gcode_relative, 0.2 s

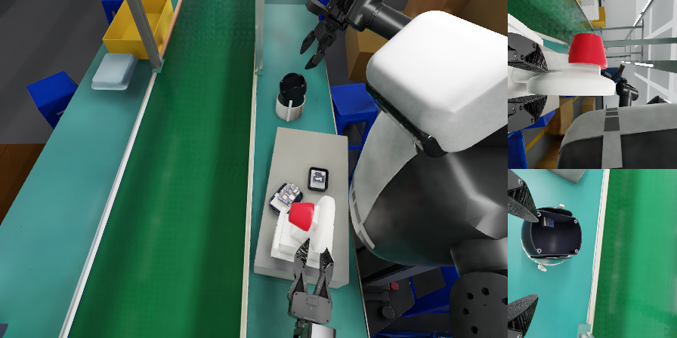R 146 -693 229, 49 7 -87, 13 -99 0, 92. L 171 71 293, -19 -98 -2, -98 19 -3, 28. Camera 311 245 922, 2 -52 -85, -100 -3 0

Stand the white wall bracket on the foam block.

T2 G91 G1 X-4.0 Y-1.3 Z-5.9 A-0.4 B0.5 C0.7 S0.0
